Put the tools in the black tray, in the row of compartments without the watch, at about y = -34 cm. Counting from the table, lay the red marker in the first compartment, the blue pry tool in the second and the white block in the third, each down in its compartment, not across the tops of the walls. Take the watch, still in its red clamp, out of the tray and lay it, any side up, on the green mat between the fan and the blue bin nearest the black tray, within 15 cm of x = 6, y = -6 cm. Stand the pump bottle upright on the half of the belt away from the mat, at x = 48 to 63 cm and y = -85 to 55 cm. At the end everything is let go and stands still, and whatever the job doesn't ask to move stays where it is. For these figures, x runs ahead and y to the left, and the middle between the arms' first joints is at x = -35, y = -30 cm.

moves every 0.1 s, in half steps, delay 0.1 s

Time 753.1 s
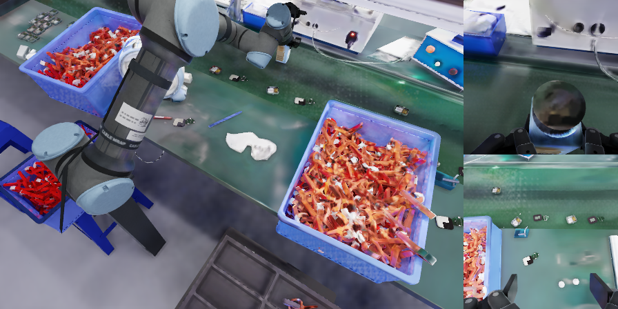C556 R659574285525589539585499447087 L558655499527571565592500461051

L498500501500500500521
L498500501500500500521
L500498500502500499520
L500500500500500500506
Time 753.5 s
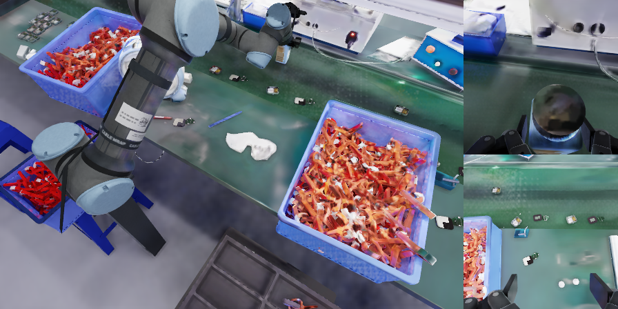C556 R659574285525589539585499447087 L558655499527571565592500461068

hold
hold
hold
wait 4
L494482487
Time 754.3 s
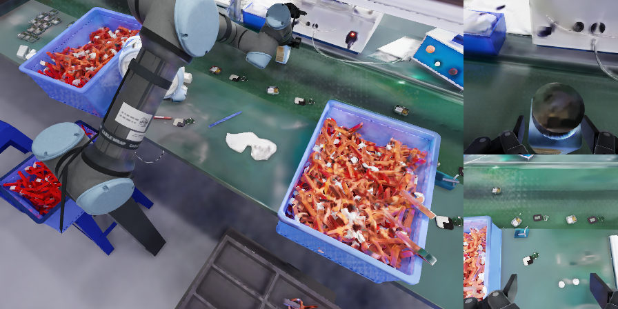C556 R659574285525589539585499447087 L558655499527571565592500461071

L487466471
L476438446
L470418425
L473430434
L481448450
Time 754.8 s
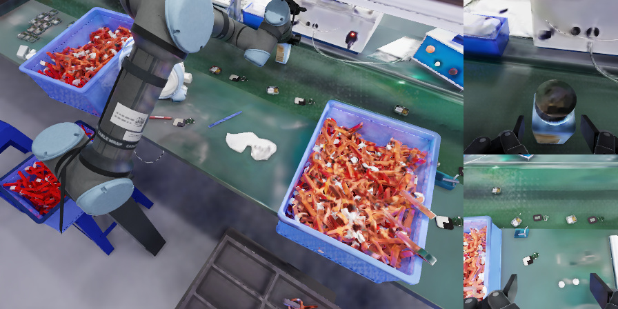C556 R659574285525589539585499447087 L556649494527571565592500461071

L488470470
L495486484
L498494492
L499496494
